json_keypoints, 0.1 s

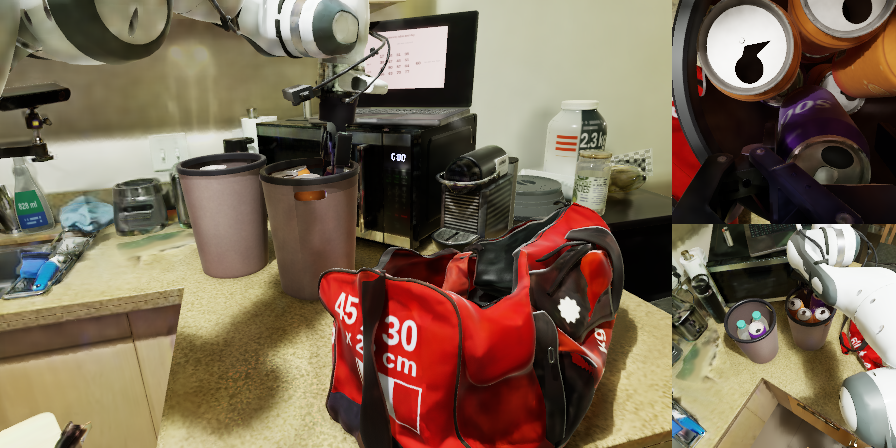R 670 157 224, -13 6 -99, 49 87 -1, 74. Camera 95 -487 438, 63 70 -33, 73 -68 -5
{"arm": {"points": [686.3, 149.3, 342.6, 647.3, 115.7, 224.4, 693.1, 197.8, 223.3]}}

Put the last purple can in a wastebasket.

{"arm": {"points": [686.9, 149.5, 350.7, 647.7, 116.0, 232.6, 693.5, 198.4, 231.6]}}
